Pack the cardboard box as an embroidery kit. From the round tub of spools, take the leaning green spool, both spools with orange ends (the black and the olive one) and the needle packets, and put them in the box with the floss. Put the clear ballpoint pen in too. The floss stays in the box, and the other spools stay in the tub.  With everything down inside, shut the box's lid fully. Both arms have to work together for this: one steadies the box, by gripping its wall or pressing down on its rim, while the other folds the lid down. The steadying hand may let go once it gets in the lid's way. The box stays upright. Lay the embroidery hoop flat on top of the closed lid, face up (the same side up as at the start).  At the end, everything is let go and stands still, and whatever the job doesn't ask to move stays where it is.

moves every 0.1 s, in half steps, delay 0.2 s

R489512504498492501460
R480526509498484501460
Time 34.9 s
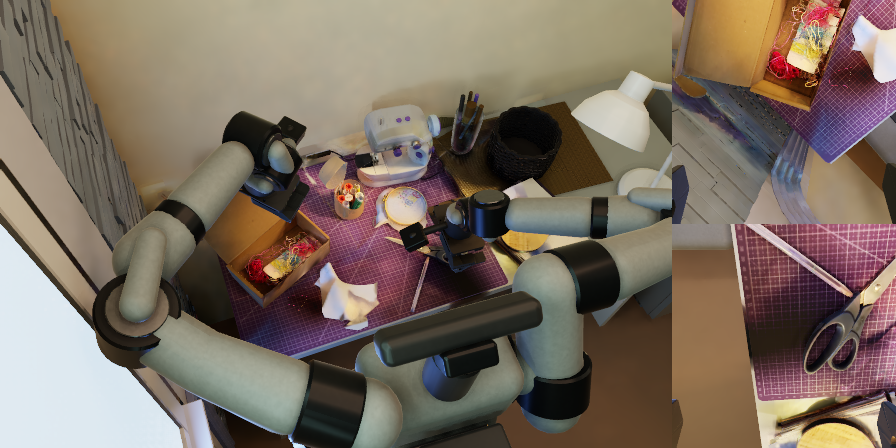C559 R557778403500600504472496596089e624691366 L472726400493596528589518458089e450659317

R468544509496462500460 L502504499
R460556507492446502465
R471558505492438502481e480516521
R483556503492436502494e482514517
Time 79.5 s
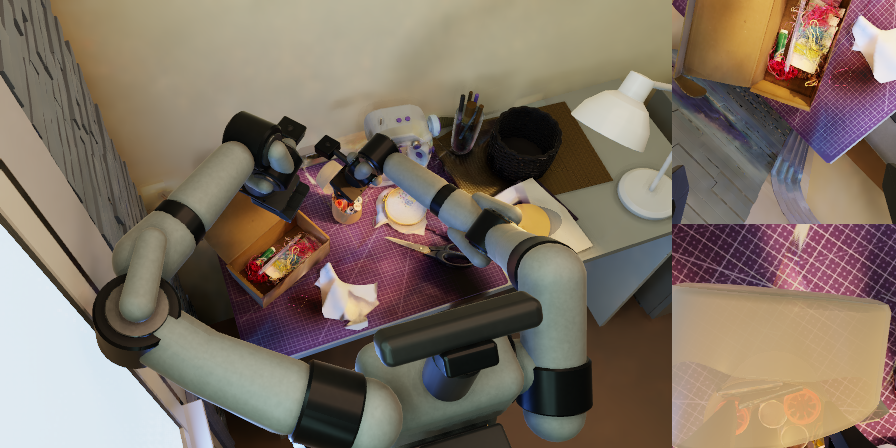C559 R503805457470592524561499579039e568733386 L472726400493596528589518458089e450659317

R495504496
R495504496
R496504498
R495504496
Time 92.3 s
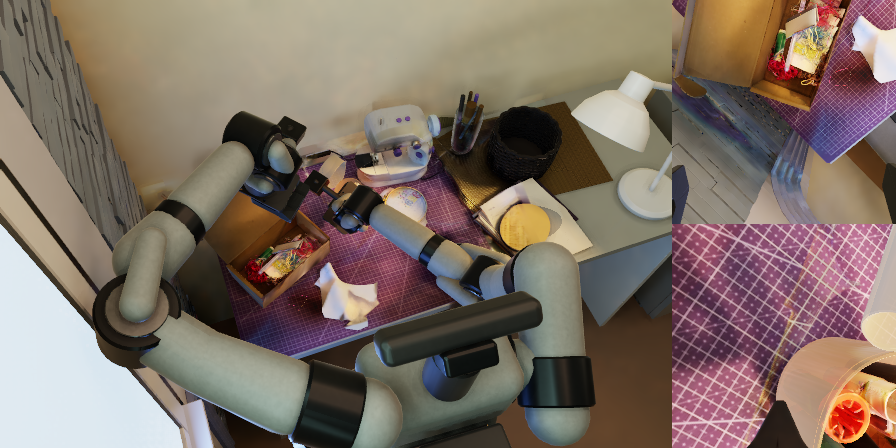C559 R502816450480586547558472576000e568752374 L472726400493596528589518458089e450659317

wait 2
R498480497
R496460493
R494438494502496499500
R497430495503494498500
R508438502503472494522
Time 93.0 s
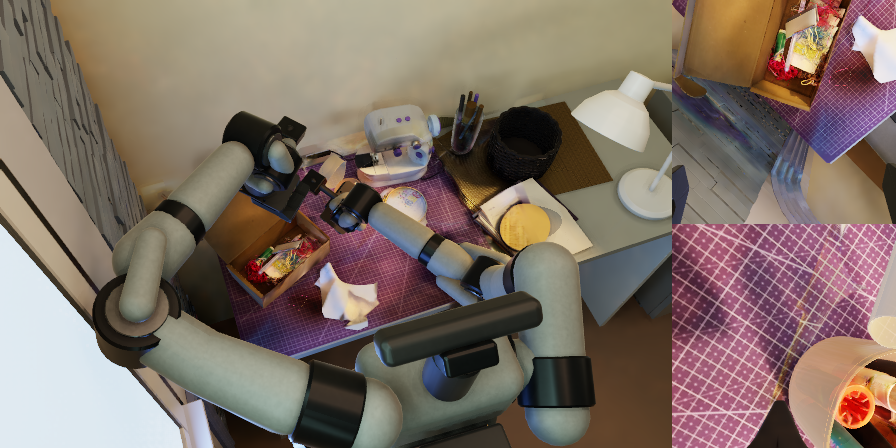C559 R500811448479587546558473577000e569751374 L472726400493596528589518458089e450659317

R513450506501448490522
R531462521502438487517
R538464533505434488500
R535472533504432486500
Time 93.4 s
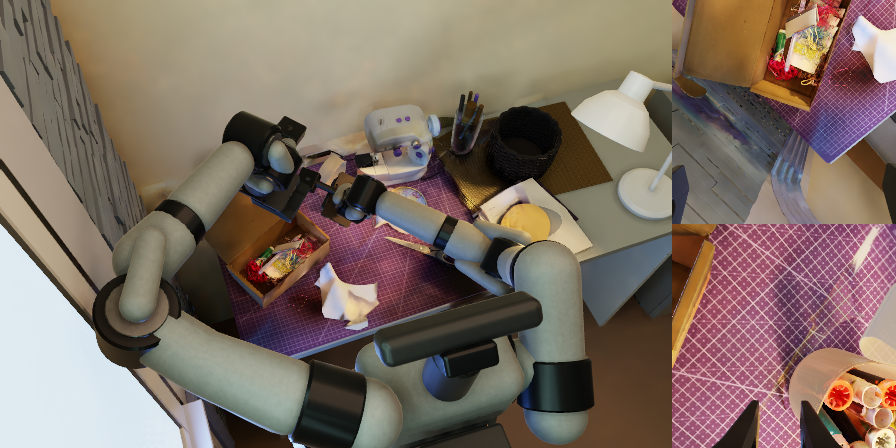C559 R499801446470588537529471591020e579739381 L472726400493596528589518458089e450659317

R538480533504432484500
R536486530505432485500
R532488528504432486500
R532504528501432486500
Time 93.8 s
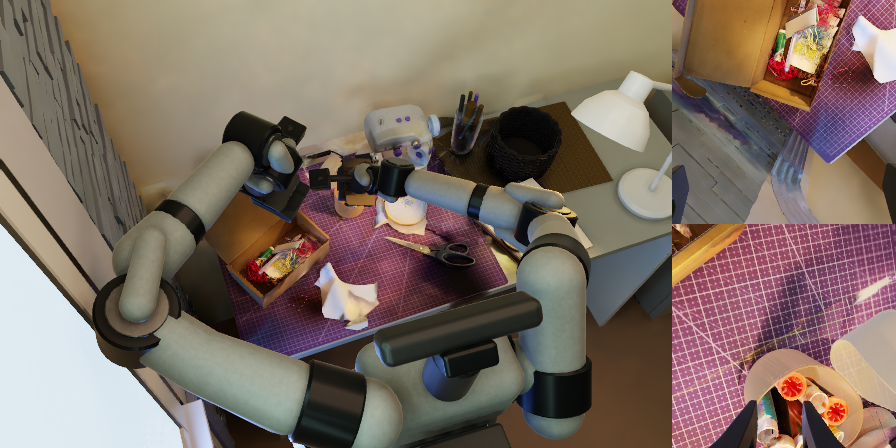C559 R503797450461590521478469592020e586723387 L472726400493596528589518458089e450659317

R530514529501432486500
R512524516501446490500
R487530501500458493500
R473532493500476496500
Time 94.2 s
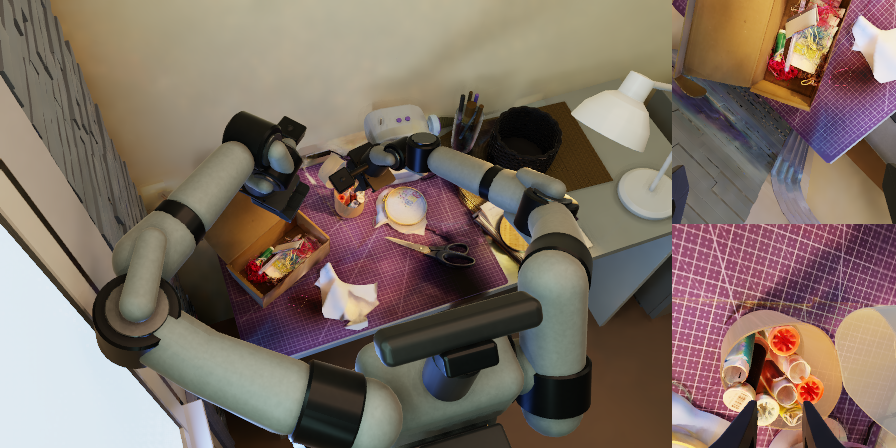C559 R510800455463593507441471575020e584719389 L472726400493596528589518458089e450659317

R475536489498492497500
R486522492
R495506499
hold
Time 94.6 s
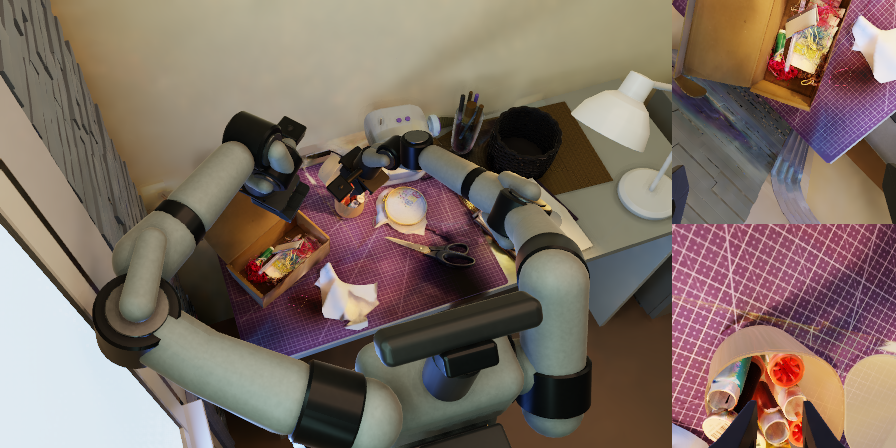C559 R507805454465594501430473566020e575722390 L472726400493596528589518458089e450659317

R504498502
hold
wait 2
R500498500500498500508
R500498500500498500508
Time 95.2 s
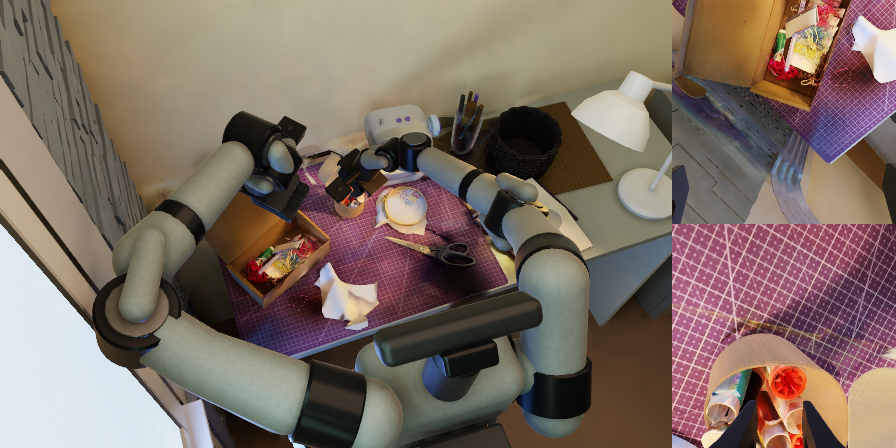C559 R506806454465594501430473566020e574722389 L472726400493596528589518458089e450659317

R503500501500500500505
hold
hold
hold
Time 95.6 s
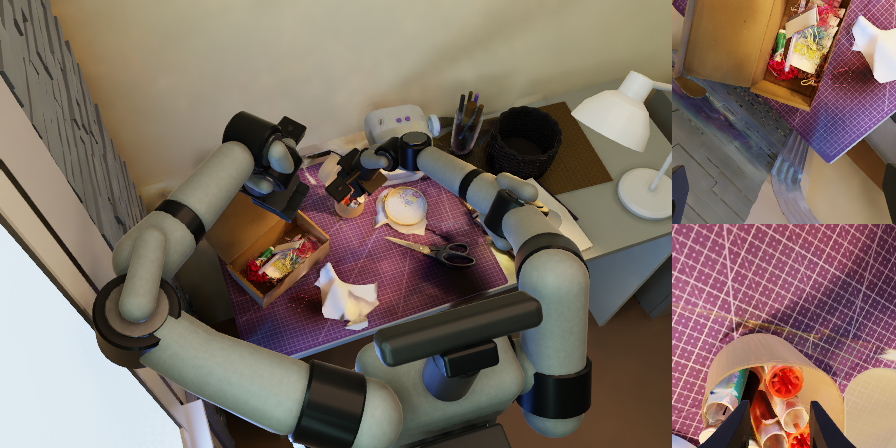C559 R506806454465594501429473565027e574722389 L472726400493596528589518458089e450659317

R500502500500500500495
R500502500500500500495
hold
hold
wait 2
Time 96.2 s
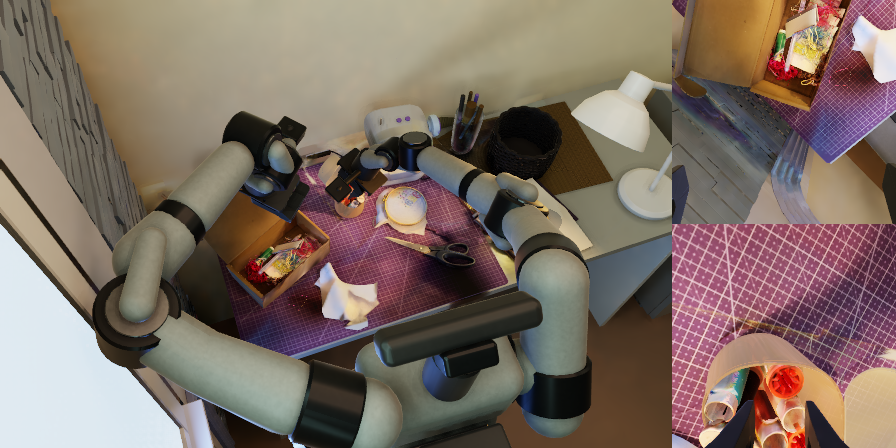C559 R506806454465594501429473565022e574722389 L472726400493596528589518458089e450659317

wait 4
R498504501
R497508502
R491514501
R482518497
R481518495
R483518494
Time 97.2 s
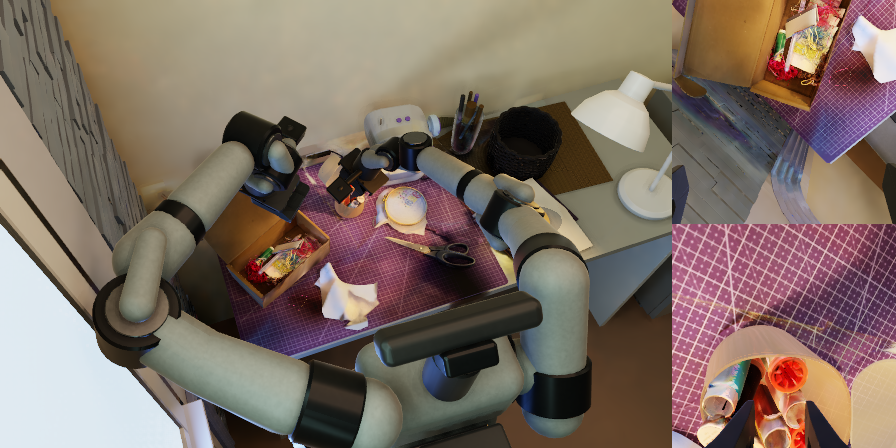C559 R507808456466594501429473565022e572723389 L472726400493596528589518458089e450659317

R486512496
R493512495
R495510496
R500510496
